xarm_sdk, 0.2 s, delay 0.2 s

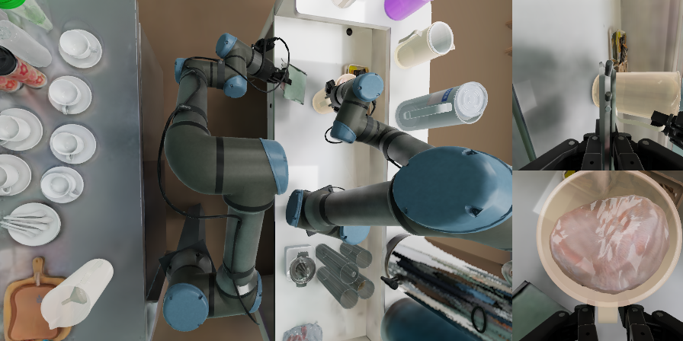R 401 -465 142, 4 -26 -97, -99 -15 0, 30. L 530 -340 88, -44 -78 -44, -21 -39 90, 9. Camera 353 87 972, -13 -20 -97, -33 -92 23
right.set_servo_cartesian([401.4, -465.0, 141.5, -179.8, -15.1, -81.5])
right.set_gripper_position(291)
left.set_servo_cartesian([529.8, -340.2, 88.4, 116.1, 0.3, -29.2])
left.set_gripper_position(92)

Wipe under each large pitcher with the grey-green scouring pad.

right.set_servo_cartesian([400.1, -464.2, 141.5, -179.8, -15.1, -81.5])
right.set_gripper_position(538)
left.set_servo_cartesian([529.7, -340.2, 88.4, 116.1, 0.2, -29.2])
left.set_gripper_position(0)
